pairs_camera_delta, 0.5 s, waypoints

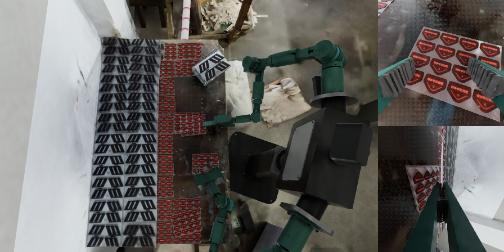R 97 -12 1415, -93 12 34, -36 -18 -92, 2. L 86 245 1428, -22 -41 89, 94 -34 7, 80. Camera 1471, 0 -21 -98

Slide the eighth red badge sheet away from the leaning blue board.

R: position x=-24 y=-11 z=+5 rotation rx=+0.0 ry=+0.0 rz=+0.1 grip=-2 | L: position x=+20 y=-20 z=+4 rotation rx=-0.7 ry=+0.1 rz=+0.2
